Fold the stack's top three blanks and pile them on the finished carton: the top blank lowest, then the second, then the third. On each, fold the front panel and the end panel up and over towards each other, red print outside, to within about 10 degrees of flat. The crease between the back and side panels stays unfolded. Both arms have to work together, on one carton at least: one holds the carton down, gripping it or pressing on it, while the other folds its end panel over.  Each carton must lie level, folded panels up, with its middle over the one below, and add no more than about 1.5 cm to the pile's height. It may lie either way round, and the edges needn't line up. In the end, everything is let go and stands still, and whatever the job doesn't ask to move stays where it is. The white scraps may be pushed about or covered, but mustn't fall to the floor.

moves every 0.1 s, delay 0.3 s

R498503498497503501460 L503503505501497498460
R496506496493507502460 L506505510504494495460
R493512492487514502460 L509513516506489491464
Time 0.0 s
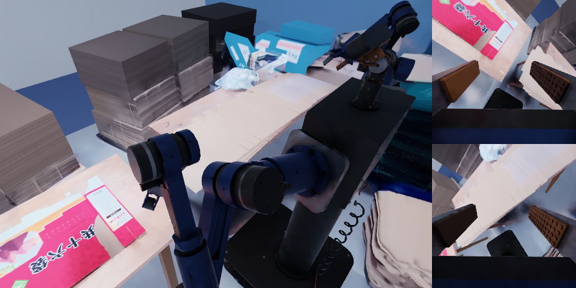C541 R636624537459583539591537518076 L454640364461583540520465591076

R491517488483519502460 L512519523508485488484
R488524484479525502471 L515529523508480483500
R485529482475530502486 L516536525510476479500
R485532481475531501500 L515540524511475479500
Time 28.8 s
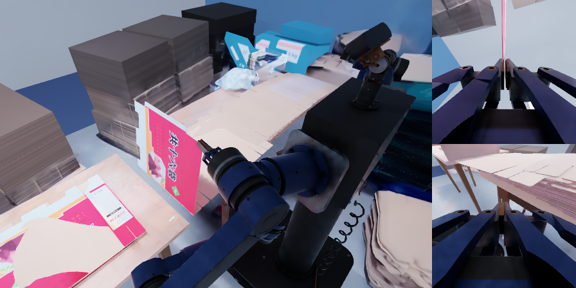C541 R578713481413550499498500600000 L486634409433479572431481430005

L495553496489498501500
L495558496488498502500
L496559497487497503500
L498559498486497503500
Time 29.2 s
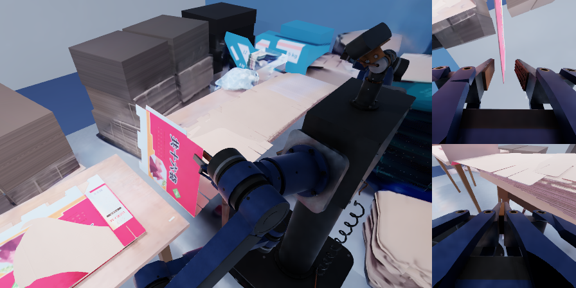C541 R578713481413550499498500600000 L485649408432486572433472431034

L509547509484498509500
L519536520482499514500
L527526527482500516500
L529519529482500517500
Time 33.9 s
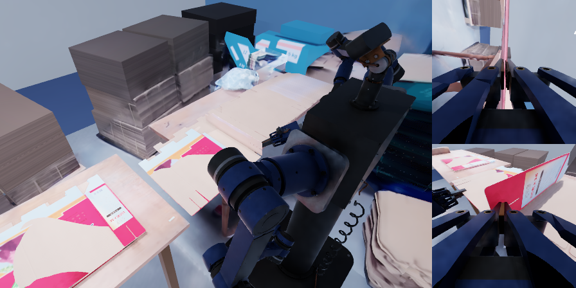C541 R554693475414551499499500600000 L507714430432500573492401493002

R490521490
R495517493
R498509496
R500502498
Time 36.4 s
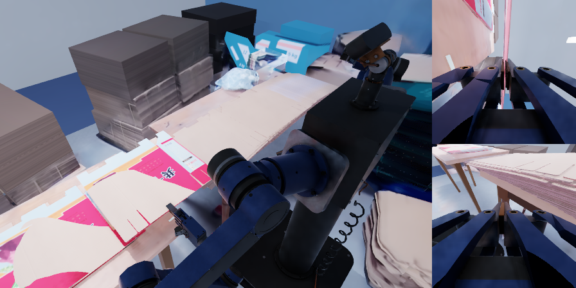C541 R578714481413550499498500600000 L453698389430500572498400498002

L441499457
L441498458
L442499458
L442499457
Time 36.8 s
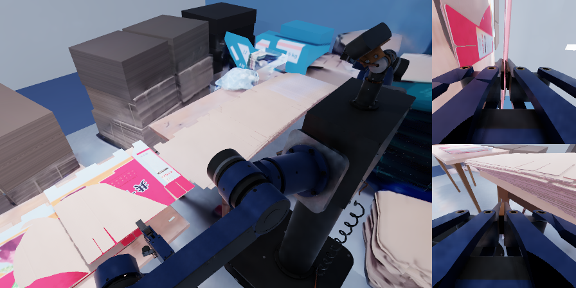C541 R578714481413550499498500600000 L428698371430501571497400498002

L449505460498499500498
L455512463
L463517467498500498498
L470520471497500497498
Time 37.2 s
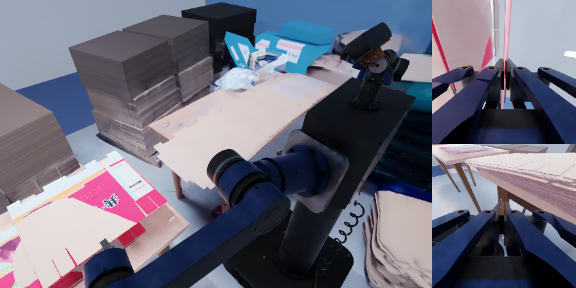C541 R578714481413550499498500600000 L406698355430501571497400499002

L479516479498500498498
L486511486498500499498
L494506493
L499501498
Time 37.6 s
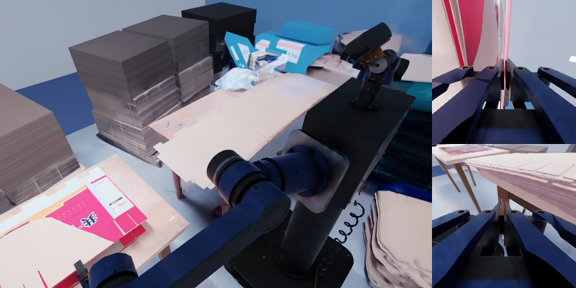C541 R578714481413550499498500600000 L388706339429506570494400503002

hold
hold
hold
L499497501497500497528
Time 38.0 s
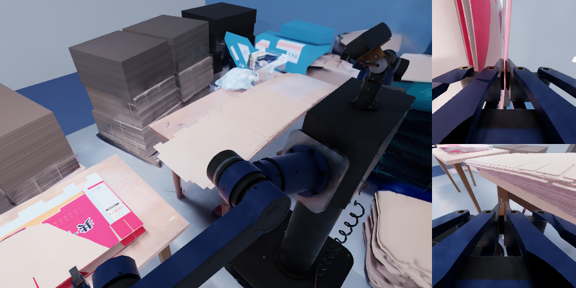C541 R578714481413550499498500600000 L385708336429508570494400505002

L499494501494500494528
L498492501490500491522
L498494501486500489505
L500498497487501489500
L504503494488501489500
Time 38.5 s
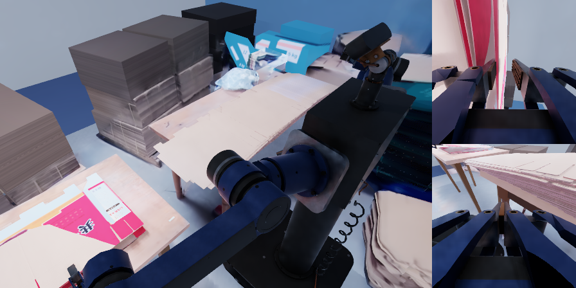C541 R578714481413550499498500600000 L386708336430518569486402511026

L509501488493500494500
L515497484498500499500
L521492479500500500500
L523482476502500502500
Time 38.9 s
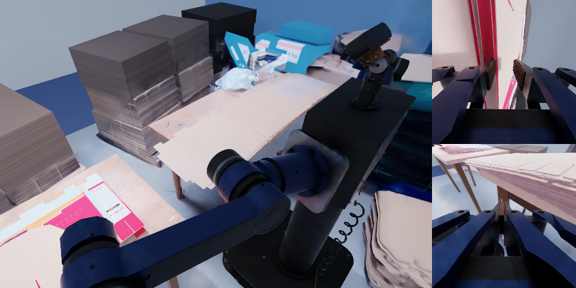C541 R578714481413550499498500600000 L387708334435541564471409529028

L517485480
L512490486501500501500
L506494494
L502500498
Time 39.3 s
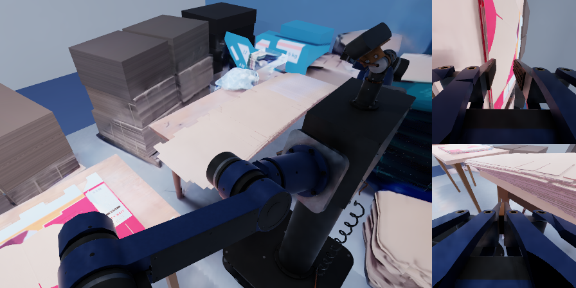C541 R578714481413550499498500600000 L396703327435539565472408528028

hold
hold
L504499503503499498500
L509499506506497496500
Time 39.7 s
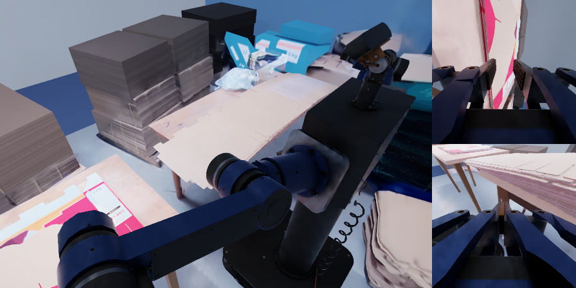C541 R578714481413550499498500600000 L398701324435538566473407527028

L517498512511495492500
L524498517516494488500
L533497523522492484500
L540496529527490481500
L544496531529489479500
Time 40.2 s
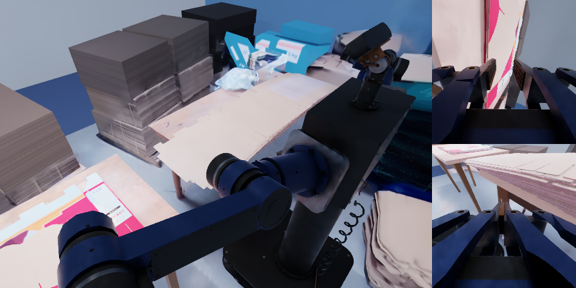C541 R578714481413550499498500600000 L402700327434536566466407516028

L547495533531488478500
L547496534531488477500
L547498534531489477500
L547498536532490477500
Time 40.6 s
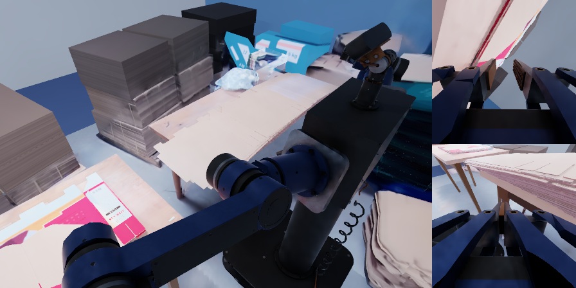C541 R578714481413550499498500600000 L421697341433526569440427468028

L546500537532490476500
L544502539532491476500
L544503540532492476500
L544504540532494476500
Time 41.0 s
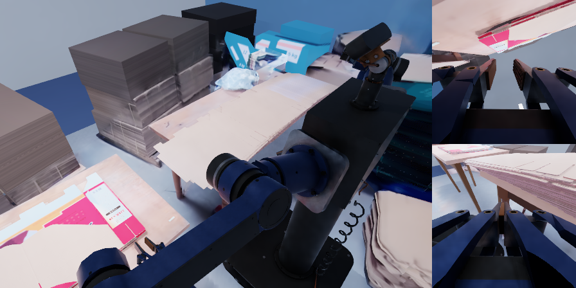C541 R578714481413550499498500600000 L440696356428517568430476432028

L544505542532494475500
L541506543532495475500
L541508544533496476500
L541509544533496476500
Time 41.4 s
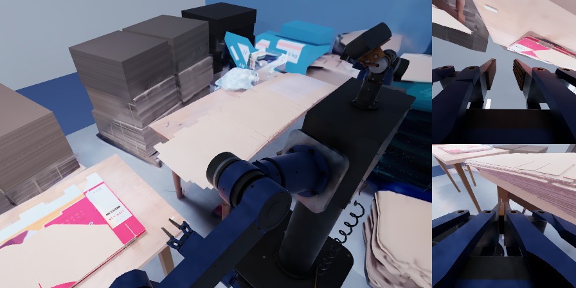C541 R578714481413550499498500600000 L459697373426511566442538428028

L540509545533496476500
L538508543530497478500
L536508541529497479500
L530507533524498482500
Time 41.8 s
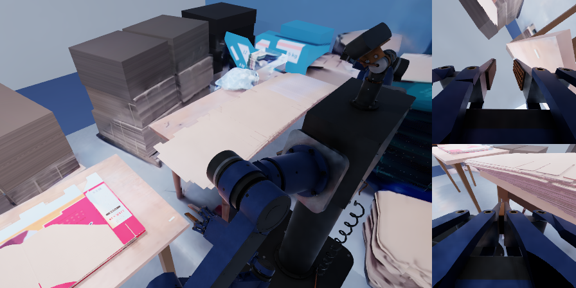C541 R578714481413550499498500600000 L476700391424505565470585458028

L524505527519499486500
L517503519513498491500
L512501513508499494500
L506501506504500497500
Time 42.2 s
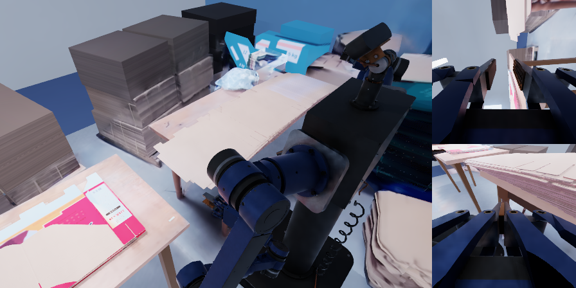C541 R578714481413550499498500600000 L489704407423502563499600496028

L501500501
hold
hold
L498508506
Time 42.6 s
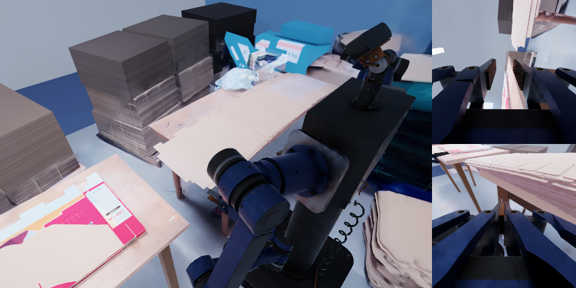C541 R578714481413550499498500600000 L493704411422501562506600506028

L497515511
L493522519501499500500
L489529525
L486519526
L483507524500499500500
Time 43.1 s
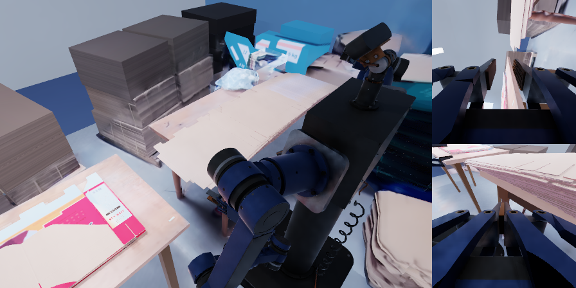C541 R578714481413550499498500600000 L492709414421501562506600506028

L485502520
L488499516
L493499509
L498499502
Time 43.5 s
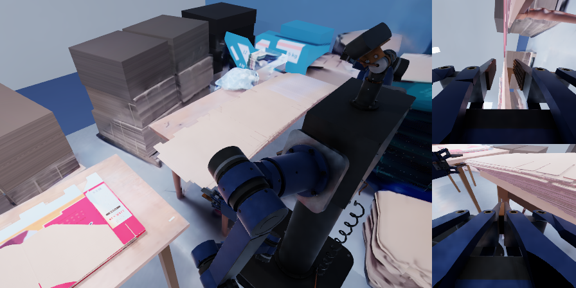C541 R578714481413550499498500600000 L485717424421501561506600507028

hold
hold
L504507504495500495500
L508514507490500490500
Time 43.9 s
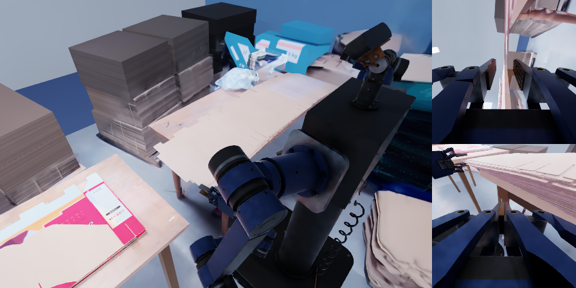C541 R578714481413550499498500600000 L483716428421501561506600507028

L506512505494500494500
L503508503
L500505500
L497502498
L492502493
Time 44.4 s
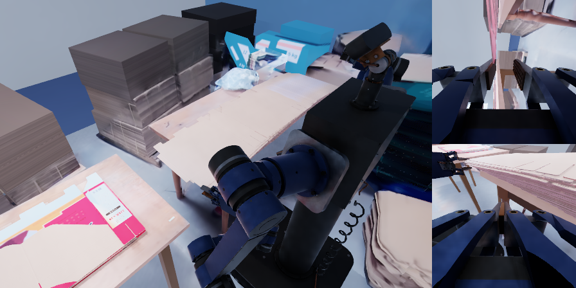C541 R578714481413550499498500600000 L485720430421513560515599498028

L488503488
L486504486
L486504486
L491502491
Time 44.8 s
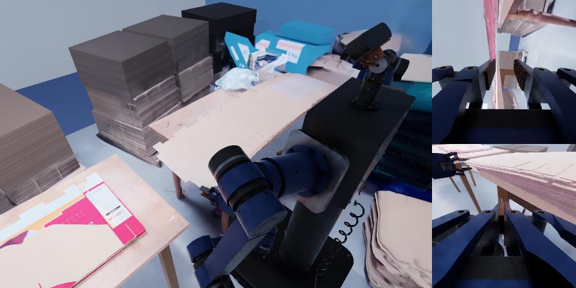C541 R578714481413550499498500600000 L484721429421512561514599499030

L496501495
L498494498502498502500
L499488499504496505500
L501487501505496505500
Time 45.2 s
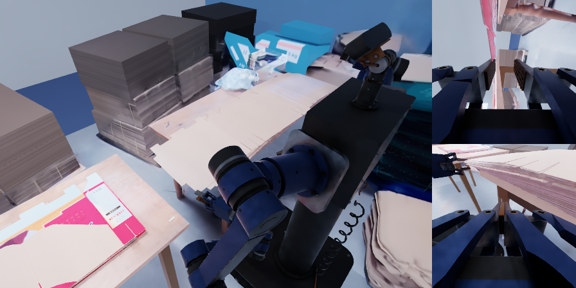C541 R578714481413550499498500600000 L479723424421512560514599499030

L502487501506496505500
L501492501503498503500
L501499501
hold
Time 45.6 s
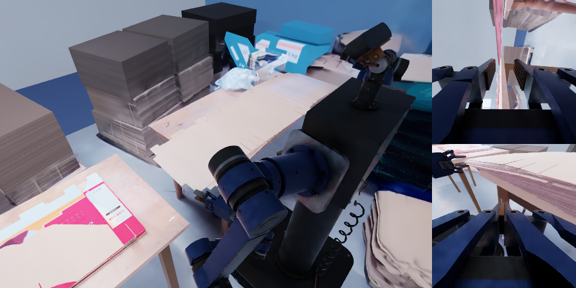C541 R578714481413550499498500600000 L478719423417504556508600505030

hold
hold
L500500500500500500469
L500500500500500500469
L500500500500500500482
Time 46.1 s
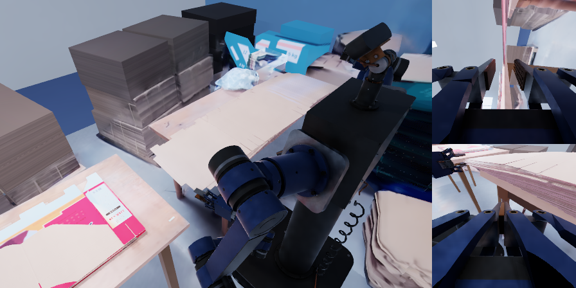C541 R578714481413550499498500600000 L478717423417502555506600506030

hold
hold
hold
hold
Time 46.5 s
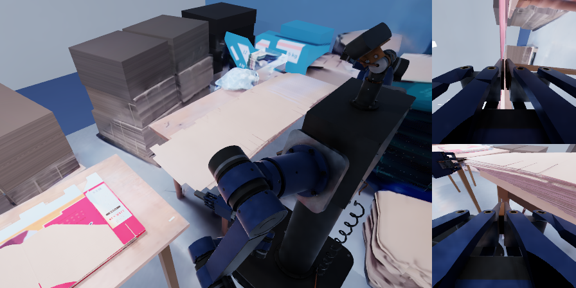C541 R578714481413550499498500600000 L478717423417502555506600507001

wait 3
L500491500498500502498
L499483499496500504498
L498468498494500507498
L498456498491500510498
L495446493489500512498
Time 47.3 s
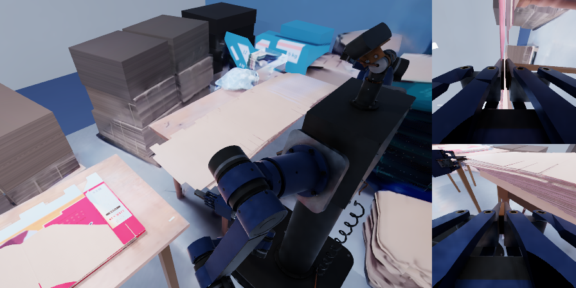C541 R578714481413550499498500600000 L478715423417501555504600504001

L492439488488500514498
L489439483487499514498
L489440481487499514498
L492440483487500514498
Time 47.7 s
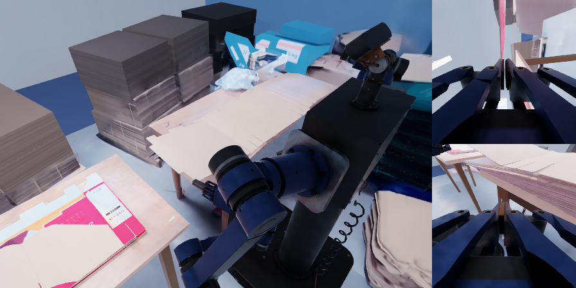C541 R578714481413550499498500600000 L477694421417496556487598488002

L494439484487500515498
L497441486485500516498
L500442488484499517498
L503444489483499519498
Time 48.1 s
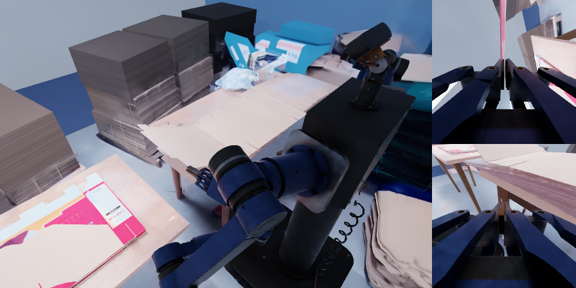C541 R578714481413550499498500600000 L474670414418490556468590470001

L505446490482500520498
L509453492480499521498
L512460494478499523498
L516473498477499523498
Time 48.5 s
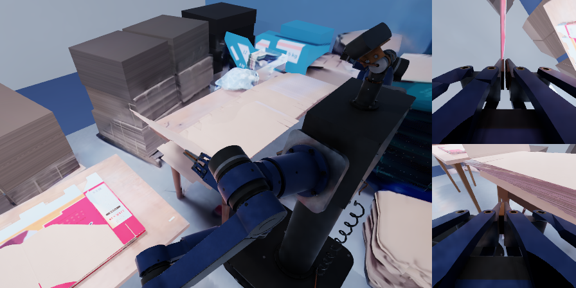C541 R578714481413550499498500600000 L474641409422481560443563446002

L517485500477499523498
L516507502480499519498
L514527503483499517498
L511524503488500512498
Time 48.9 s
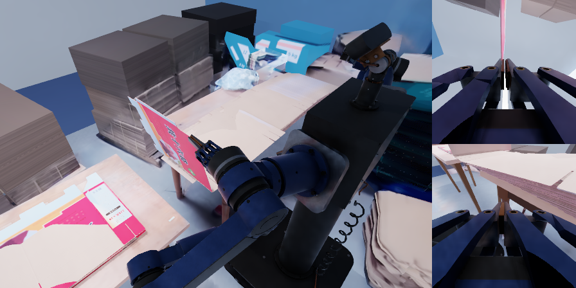C541 R578714481413550499498500600000 L481626407429476566430516431002

L507515502491499508498
L503507501496499504498
hold
hold
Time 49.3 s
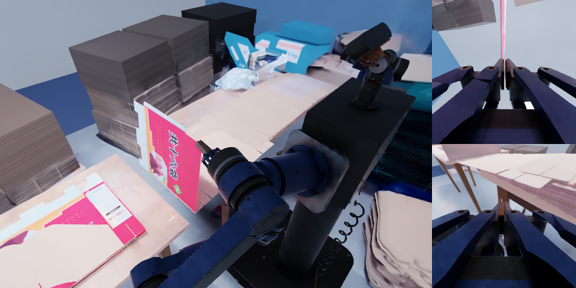C541 R578714481413550499498500600000 L486634408434477571430484430001

hold
hold
L499508500498500500534
L499516499496500500534
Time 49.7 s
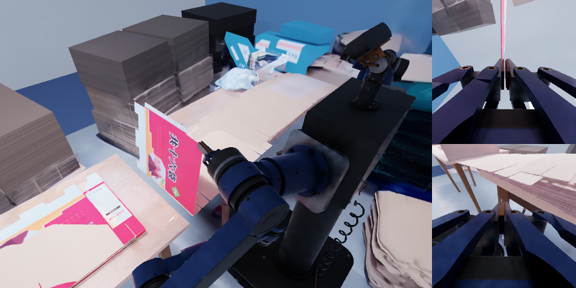C541 R578714481413550499498500600000 L487635409434477571431481430001

L497531497493499501527
L496545497490498501508
L495553497488497501500
L495557496487497501500
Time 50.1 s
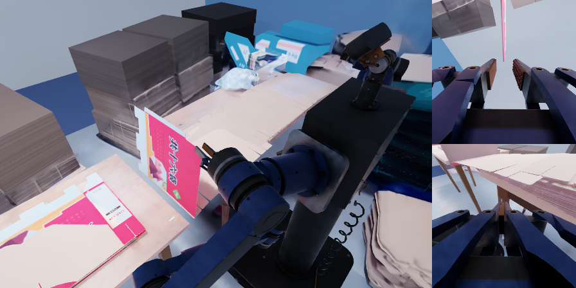C541 R578714481413550499498500600000 L486640408434480572431478431031

L496558497487497502500
L498557499486497503500
L509546510483498509500
L520534521481498514500
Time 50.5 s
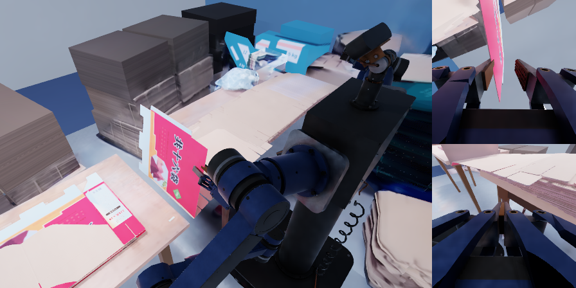C541 R578714481413550499498500600000 L484663407431492572435464433034

L527525527482499515500
L530519529482501516500
L527520527482502515500
L524522523482502514500
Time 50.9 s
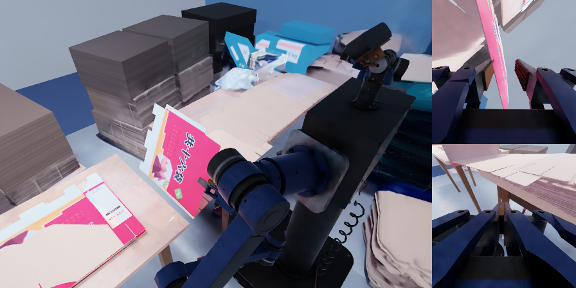C541 R578714481413550499498500600000 L489682412429500570446436445034

L519525519482502512500
L517527517481503510500
L517526515481503509500
L516526514482503509500
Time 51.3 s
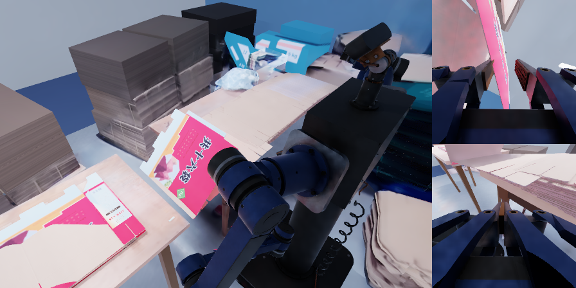C541 R578714481413550499498500600000 L500692423430504572463413469034

L520518499488502507500
L525509483493501504500
L522512480498501505500
L517516482502500507500
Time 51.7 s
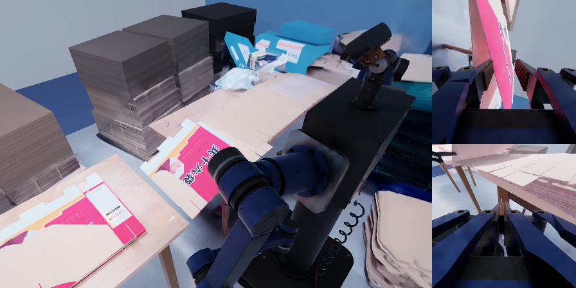C541 R578714481413550499498500600000 L506703429432514572474403495034

L507520494504500509500
L498522504506501509500
L490513514504500505500
L484504520
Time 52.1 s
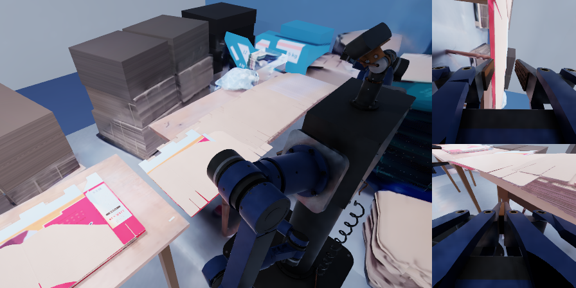C541 R578714481413550499498500600000 L515710422431509572485401498034

L485500518
L487499515
L493499508
L498499502
